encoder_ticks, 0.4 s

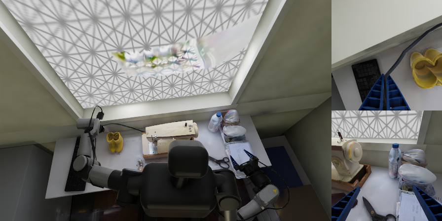R joints 23 -13 -61 -109 74 -83 15, 242 -407 260, 88 39 -28, 40 -92 -2, 101. L joints -27 72 -12 -70 -117 -70 -71, 428 581 202, 33 20 -92, -19 -94 -27, 5. Camera -143 34 1422, 52 3 -85, 3 -100 -2
2308,1903,1359,809,2892,1107,2222,101,1744,2862,1913,1248,721,1253,1243,5

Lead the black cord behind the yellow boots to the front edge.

2308,1903,1359,809,2892,1107,2222,101,1885,2719,1919,1397,691,1496,1222,0
